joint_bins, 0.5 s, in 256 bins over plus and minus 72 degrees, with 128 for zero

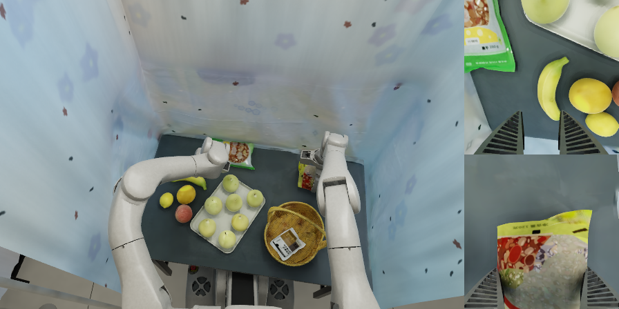R joints 30 5 156 -51 116 2 51, 621 -310 56, 4 -5 -100, 97 -24 5, 112. L joints -36 25 127 -95 -22 56 -53, 600 221 148, 25 31 -92, -96 19 -20, 51. Camera -4 53 1374, 48 1 -87, 4 -100 1

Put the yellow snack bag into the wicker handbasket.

146 137 133 120 154 94 144 230 128 128 128 128 128 128 128 109
